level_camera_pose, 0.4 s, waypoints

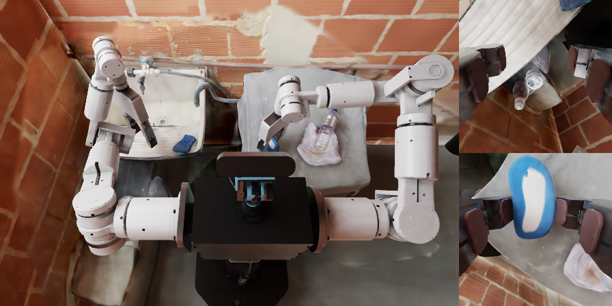R 168 1099 622, -1 100 9, 76 -5 65, 62. L -385 1045 630, 1 99 -12, 72 -9 -68, 102. Camera 1152, -1 88 47, 100 1 0
R542775405499600509576495565062 L404761408501599488572491432102

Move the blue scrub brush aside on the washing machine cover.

R543776404504599511555489583061 L404761408501599488572491431102
